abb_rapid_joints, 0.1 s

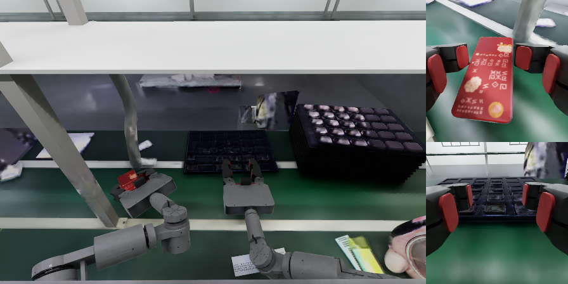R joints 122 -101 -3 33 -53 -59 -53, 774 -122 801, 97 1 -24, 1 -100 -1, 106. L joints -107 -107 155 -54 47 97 -110, 691 369 784, 63 59 -51, 66 -75 -4, 60. Torso joints 582. Base. Camera 133 0 1529, 74 0 -68, 0 -100 -1
T_ROB_R: MoveAbsJ [122.2,-101.1,-2.8,33.1,-53.3,-59.4,-53.0], vmax, fine, tool0;
T_ROB_R: g_MoveTo 106.0;
T_ROB_L: MoveAbsJ [-107.4,-106.8,155.0,-53.7,47.2,97.0,-110.3], vmax, fine, tool0;
T_ROB_L: g_MoveTo 60.0;
Set_torso [582.0];
Set_base [0.0,0.0,0.0];

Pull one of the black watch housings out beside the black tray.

T_ROB_R: MoveAbsJ [122.2,-101.3,-3.0,32.4,-53.3,-59.3,-52.4], vmax, fine, tool0;
T_ROB_R: g_MoveTo 84.4;
T_ROB_L: MoveAbsJ [-107.4,-106.8,155.0,-53.0,47.2,96.7,-110.8], vmax, fine, tool0;
T_ROB_L: g_MoveTo 49.0;
Set_base [-0.3,0.0,0.0];
